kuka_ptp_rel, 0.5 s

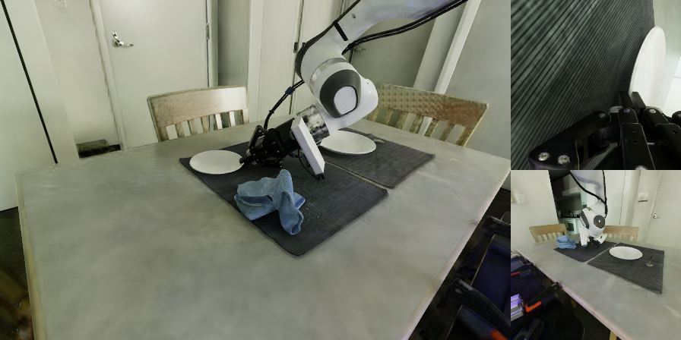R joints -31 54 35 -106 93 158 -66, 680 112 20, 52 65 -55, 35 43 84, 6. Camera 214 506 320, 65 -60 -47, -66 -75 6

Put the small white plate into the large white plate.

PTP_REL {A1 -0.05, A2 0.02, A3 0.07, A4 0.00, A5 -0.03, A6 0.05, A7 0.00}
GRIP(0.1)
